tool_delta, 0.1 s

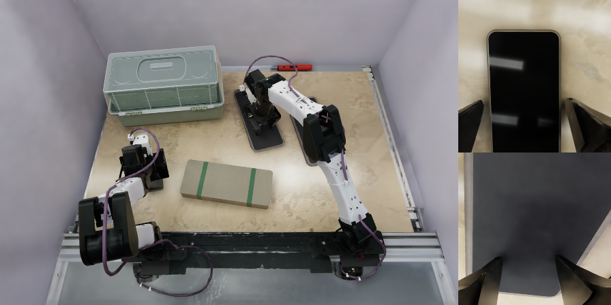R 103 943 616, -8 99 15, 87 0 50, 59. L -309 944 440, -13 74 66, 98 0 20, 92. Camera 966, -2 88 48, 100 3 0

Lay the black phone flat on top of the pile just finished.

R492498510500496499501 L500500500500500500501
